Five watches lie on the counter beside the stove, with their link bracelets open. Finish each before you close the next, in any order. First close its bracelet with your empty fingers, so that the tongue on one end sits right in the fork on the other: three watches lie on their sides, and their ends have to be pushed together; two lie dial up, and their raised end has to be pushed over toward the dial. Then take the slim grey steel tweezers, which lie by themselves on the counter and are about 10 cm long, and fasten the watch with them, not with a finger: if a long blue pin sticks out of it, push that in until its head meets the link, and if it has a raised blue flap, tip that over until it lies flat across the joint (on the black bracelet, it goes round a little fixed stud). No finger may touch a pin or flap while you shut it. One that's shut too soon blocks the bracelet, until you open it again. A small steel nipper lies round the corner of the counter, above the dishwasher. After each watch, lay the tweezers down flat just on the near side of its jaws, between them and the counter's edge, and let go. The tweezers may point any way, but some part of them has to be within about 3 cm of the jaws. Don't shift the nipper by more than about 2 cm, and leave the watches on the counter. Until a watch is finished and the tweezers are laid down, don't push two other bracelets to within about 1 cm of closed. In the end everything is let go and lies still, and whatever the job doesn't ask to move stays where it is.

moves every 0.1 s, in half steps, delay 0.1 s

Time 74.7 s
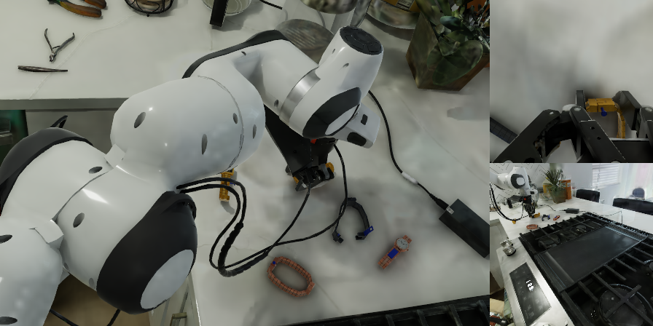C550 R570712412499600499458500591041e491622324

R502502506
hold
hold
hold
R500476498500500500519
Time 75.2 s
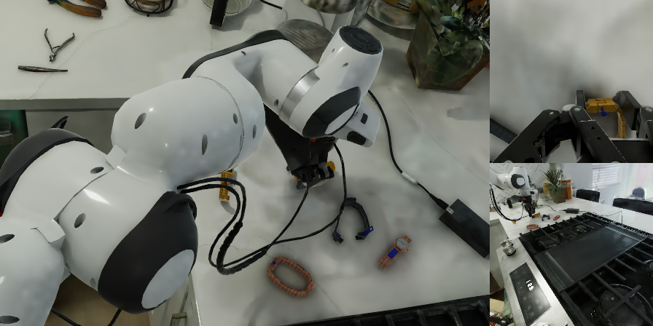C550 R570712413500600500460500592041e491622325

R500448498498500500519
R500428498498500500517
R497416492498500502507
R493434483
R492454477494500504500
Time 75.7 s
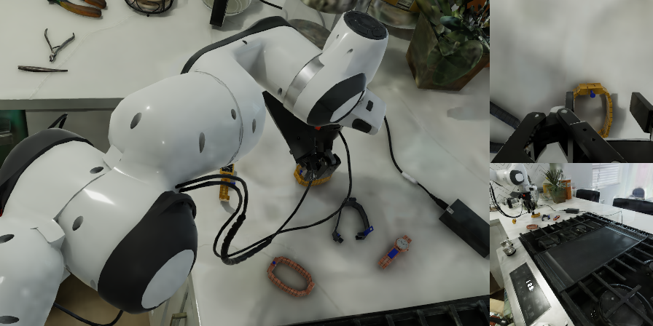C550 R571706416502600502460499592061e491622325

R492474473494500504500
R492484473494500504500
R492486473494500504500
R492486473494500504500
R494486477494500504500
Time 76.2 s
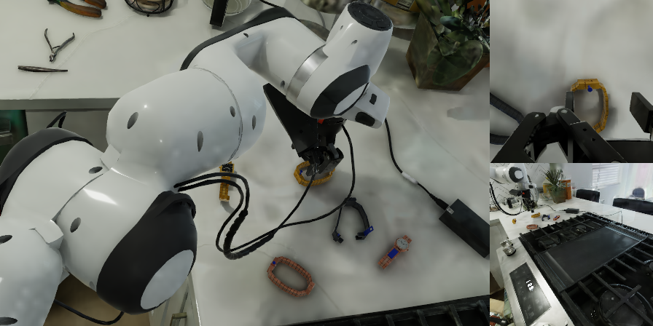C550 R571702415501600502460499592061e491621324

R495486484
R497490490
R500496494
hold
R500504500
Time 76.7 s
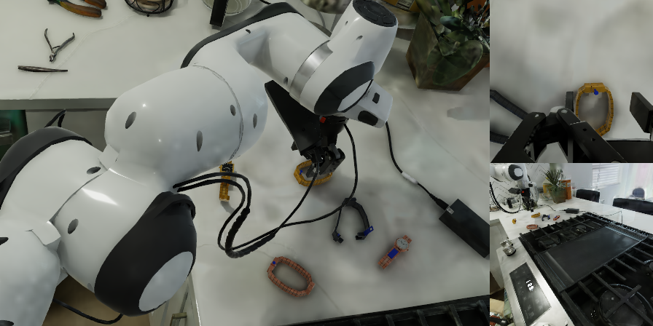C550 R570700413499600500460500592061e490620323

R500506500
R500506502
R500506502
R500504502
R500504502
R500504502
R500504502
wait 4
R485500509502500498470
R467500516502502498470
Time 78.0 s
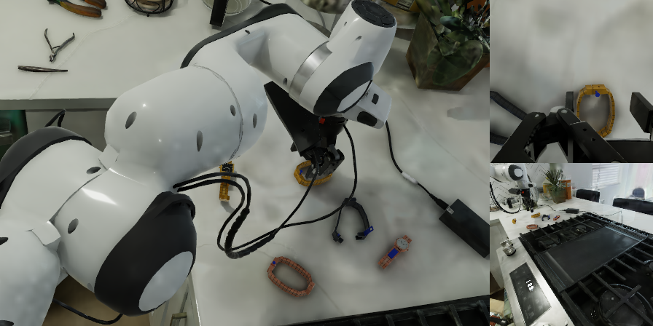C550 R570701412499600499460500592061e490620323

R428500531502504498473
R393496540502508498482
R358492548502510498492
R340488551502512498500
R330486548502512498500
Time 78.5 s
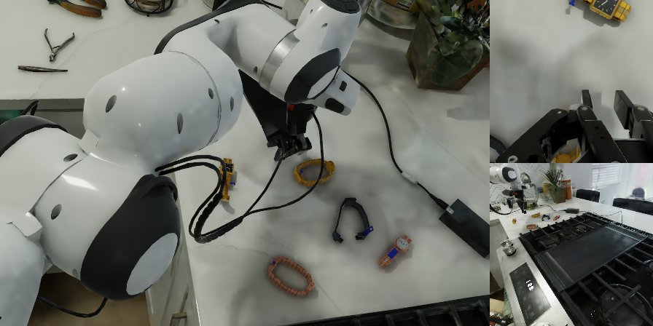C550 R558703419499600499461500592030e486618325

R330486544502514498500
R335488540502514496500
R339490540502516496500
R341490541502516498500
R343490543502516498500
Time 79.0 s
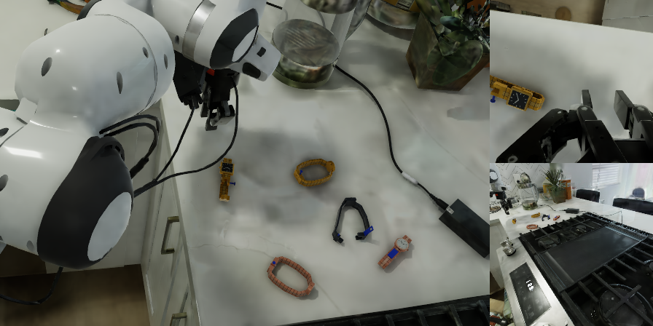C550 R525702431499600499466501594030e473611326

R344490545502516498500
R346492549504514498500
R346492551504514498500
R348492553504516498500
R350494555502516496500
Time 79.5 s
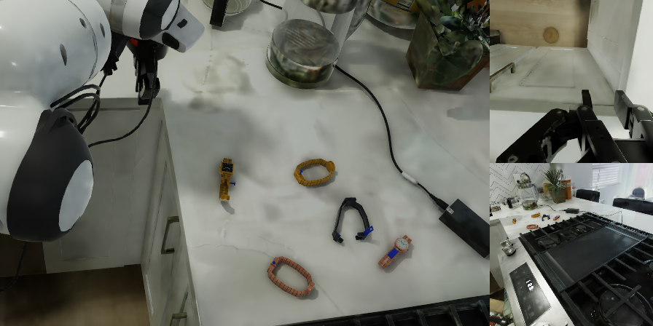C550 R490702442499600499473501596030e462611328

R351494561502516496500
R353500568502514498500
R355508570502514498500
R371514565500514498500
R385514560498514498500
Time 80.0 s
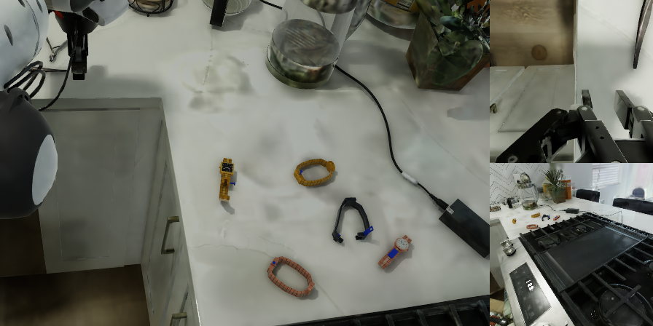C550 R462701450499600501479499598030e453613332

R414512550498512500500
R437508544498510500500
R468504532498508500500
R488500521498506500500
R499498514
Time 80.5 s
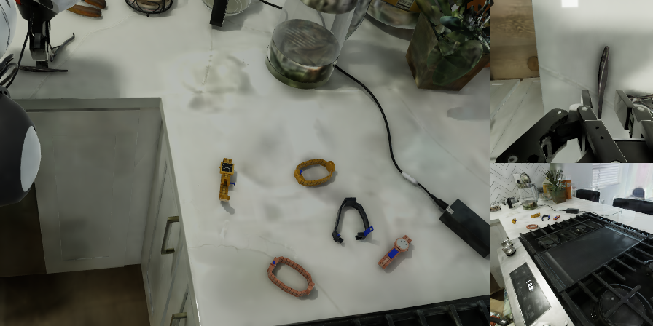C550 R443704458500600501484499599030e447621338

R501496508
R502496506
R502496504
R502498504
R502500504
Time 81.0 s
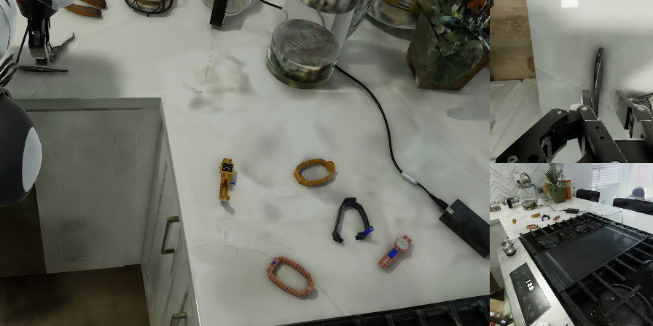C550 R443704459500600500485500599030e446623339

hold
hold
hold
hold
hold
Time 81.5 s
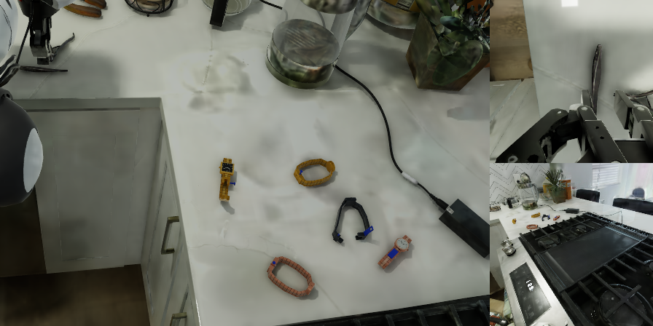C550 R444704460500600500486500599030e446625340

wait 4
R492512497
R486526495
R484536495
R482542497
R486536501
R490530505
R494524506
